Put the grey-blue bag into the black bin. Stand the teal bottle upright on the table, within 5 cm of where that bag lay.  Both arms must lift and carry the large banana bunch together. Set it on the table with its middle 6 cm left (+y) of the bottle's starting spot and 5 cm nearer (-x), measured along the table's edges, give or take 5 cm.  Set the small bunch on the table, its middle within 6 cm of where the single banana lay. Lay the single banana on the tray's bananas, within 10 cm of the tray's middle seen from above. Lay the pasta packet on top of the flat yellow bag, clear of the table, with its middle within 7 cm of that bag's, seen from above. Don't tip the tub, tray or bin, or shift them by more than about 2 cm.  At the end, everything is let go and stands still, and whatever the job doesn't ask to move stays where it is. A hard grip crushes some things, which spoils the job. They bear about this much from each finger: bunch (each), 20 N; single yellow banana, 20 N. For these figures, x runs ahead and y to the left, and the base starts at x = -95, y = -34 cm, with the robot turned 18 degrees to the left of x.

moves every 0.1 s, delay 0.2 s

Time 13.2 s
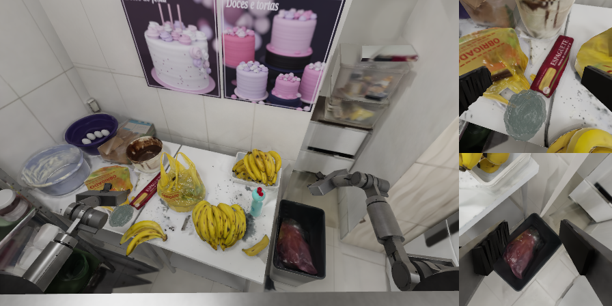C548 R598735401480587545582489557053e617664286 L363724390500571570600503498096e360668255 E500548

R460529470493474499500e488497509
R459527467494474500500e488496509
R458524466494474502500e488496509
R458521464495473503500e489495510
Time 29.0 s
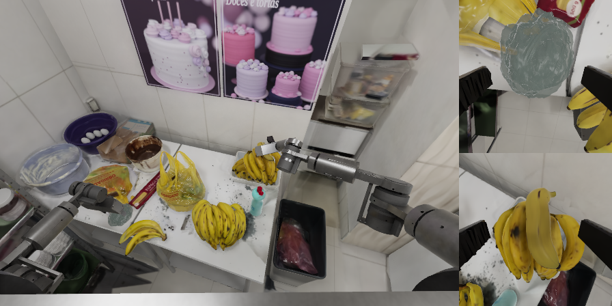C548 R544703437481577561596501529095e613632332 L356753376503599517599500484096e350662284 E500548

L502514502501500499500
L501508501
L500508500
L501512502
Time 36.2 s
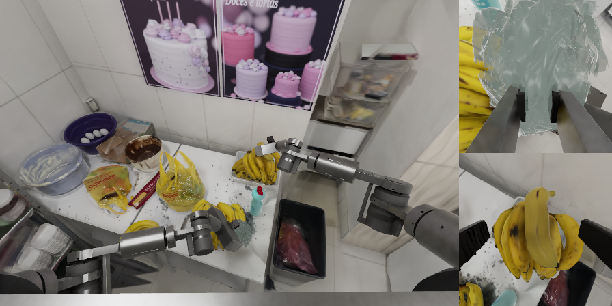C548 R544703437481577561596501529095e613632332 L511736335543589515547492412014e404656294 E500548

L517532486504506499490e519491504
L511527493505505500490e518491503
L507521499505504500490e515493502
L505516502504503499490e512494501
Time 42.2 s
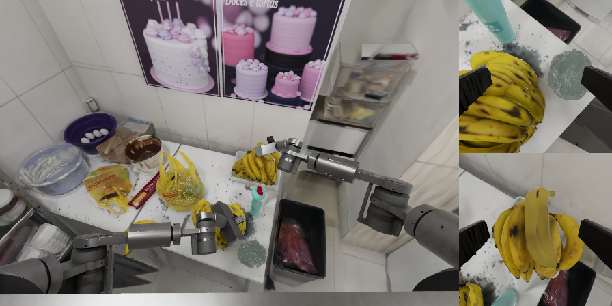C548 R544703437481577561596501529095e613632332 L508729353541587526545505411096e403653301 E500548

L460462543499493501500e492503500
L454466539498493501500e492504500
L450470535497493502500e494503500
L448474530496494502500e495503500
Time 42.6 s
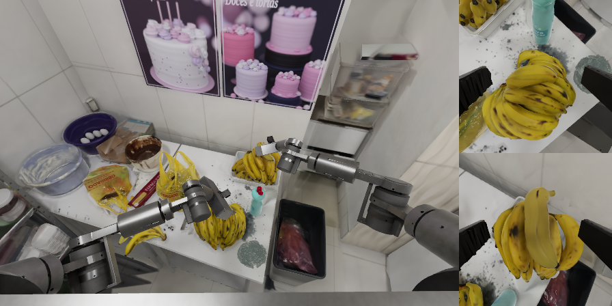C548 R544703437481577561596501529095e613632332 L494714369536589528553506415096e401654301 E500548

L447478524495494501500e495503499
L449482519495494500500e496504498
L453487513496495500500e497504497
L459490508496496500500e497503498
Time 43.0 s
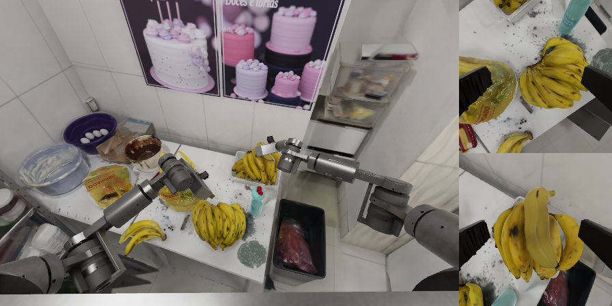C548 R544703437481577561596501529095e613632332 L471704381531592526560502420096e398655301 E500548

L466494505496497500500e498502499
L475496503497497500500e499502499
L486498501e499501499
L496499500e499501500
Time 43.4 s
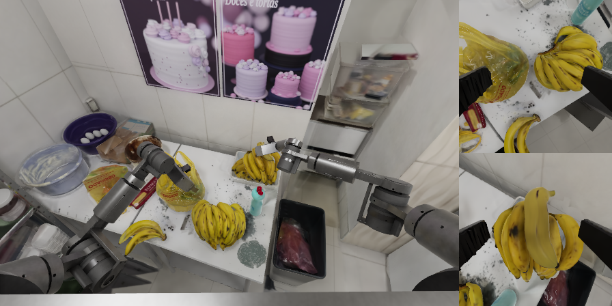C548 R544703437481577561596501529095e613632332 L453700384529593522565497424096e397656300 E500548

hold
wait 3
L494503506500499501500e499500502
L478512520500496502500e495498507
L457522535500492503500e491496512
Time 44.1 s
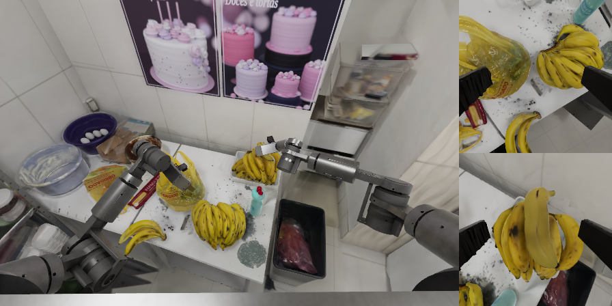C548 R544703437481577561596501529095e613632332 L452699385529593522565497424096e397656301 E500548

L437530545499489505500e488494517
L423537547498488505500e485492522
L415541544498488505500e482491523
L414543535497488505500e482489523
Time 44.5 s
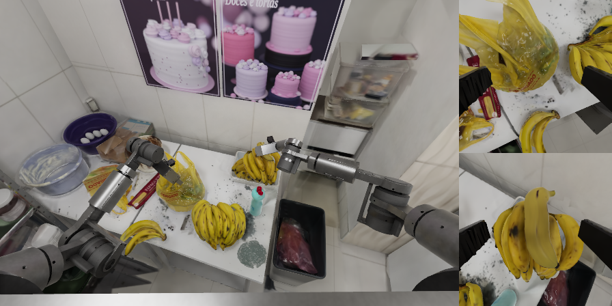C548 R544703437481577561596501529095e613632332 L426713403519595524576501435096e392653308 E500548

L420544524496490503500e482488523
L431542513496492502500e483488521
L446537505496494501500e485489518
L462530500497496499500e487490515
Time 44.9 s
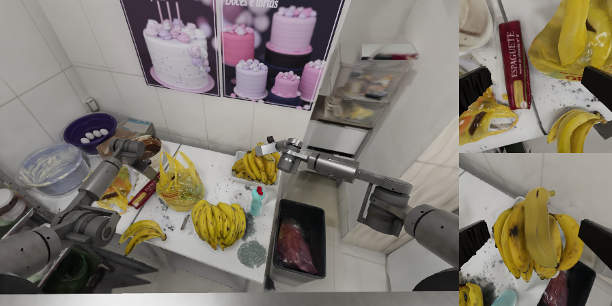C548 R544703437481577561596501529095e613632332 L391732414510597521585503447096e384649317 E500548

L475522498498498499500e490493510
L487513498e494495507
L496504500e498498503
hold
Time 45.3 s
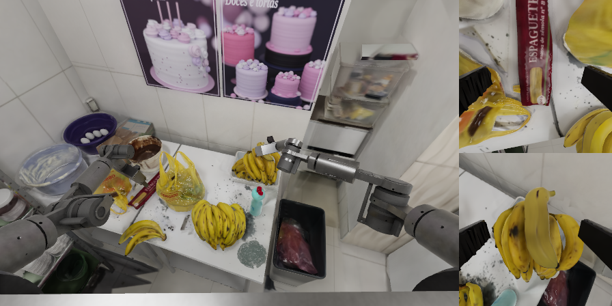C548 R544703437481577561596501529096e613632332 L379742413510598519587500450096e380646322 E500548

hold
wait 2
R497500495e501500500
R488498482497501500500e503500501
R479497464494501501500e505498502
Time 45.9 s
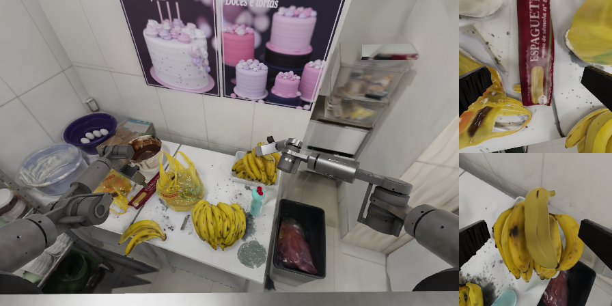C548 R543703436481577561596501529096e614632332 L379742414510598519587500450096e380645322 E500548

R474496448492501501500e509497503
R478499435491502499500e510496504
R484501427491501498500e510496504
R492503425491501497500e511497503
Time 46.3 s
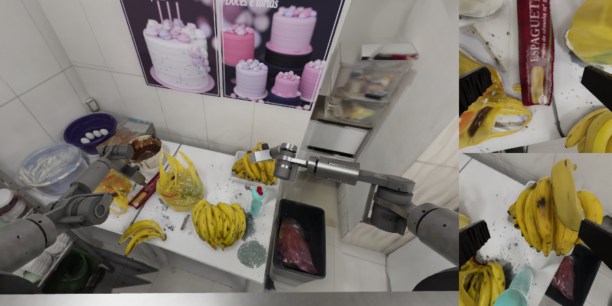C548 R534702414483583552597504526096e616631333 L379742414510598519587500450096e380645322 E500548

R500504431491501496500e508497503
R505503445493500496500e506498502
R505502468497500497500e504499501
R502501489e501499501
